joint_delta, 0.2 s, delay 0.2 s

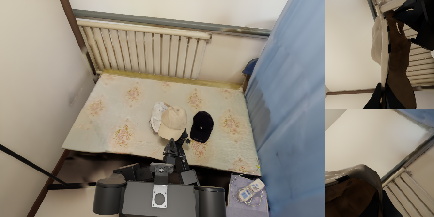R joints -15 -2 18 -79 -37 -1 -56, 505 -138 256, 64 -29 72, 27 -78 -56, 4. L joints 25 -8 -71 120 -82 -42 -67, 361 -56 283, 97 -12 22, 25 30 -92, 4. Camera -118 -3 1204, 62 2 -79, 5 -100 2

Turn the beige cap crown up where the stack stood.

R494503502516495509491526 L507490495496495500499496
